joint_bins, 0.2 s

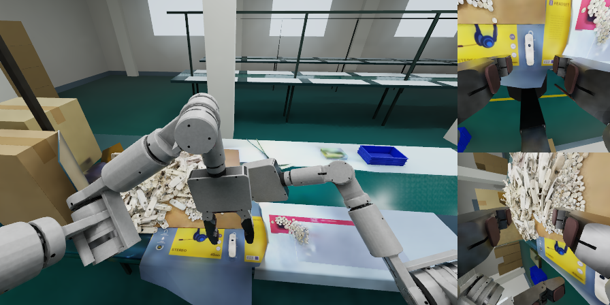R joints 144 -77 -113 -74 74 73 47, 611 56 120, 33 82 -46, -17 -43 -89, 101. L joints -150 -110 149 -87 -54 116 -85, 418 -14 82, -1 -14 -99, -9 -99 14, 102. Torso joints 172. Base. Camera 57 -1 662, 83 0 -55, 0 -100 0

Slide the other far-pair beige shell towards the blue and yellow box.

128 128 128 128 128 128 128 255 125 129 128 128 126 128 127 254 128 128 128 128
